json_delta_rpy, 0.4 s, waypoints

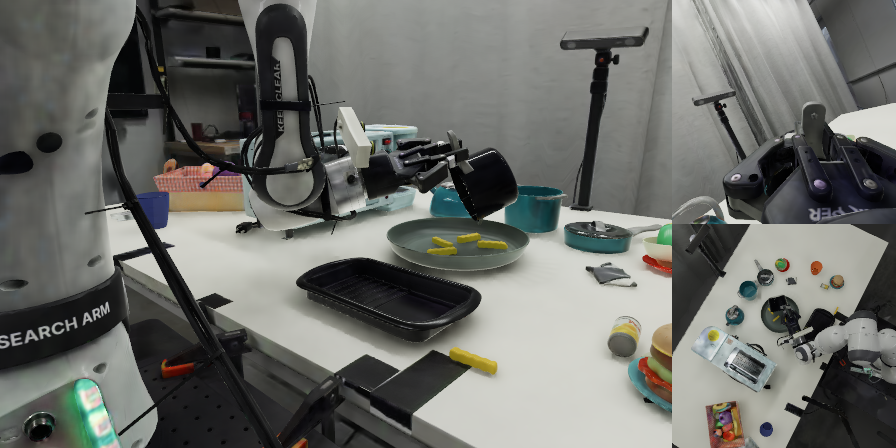R 612 15 193, 74 -63 25, -51 -76 -40, 25. Camera -63 -396 279, 67 70 -26, 72 -70 -4

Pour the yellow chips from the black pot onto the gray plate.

{"arm": {"position": {"x": 1.7, "y": -41.8, "z": 11.6}, "rotation": {"roll": 22.2, "pitch": 5.2, "yaw": -8.5}, "grip": 0.00}}
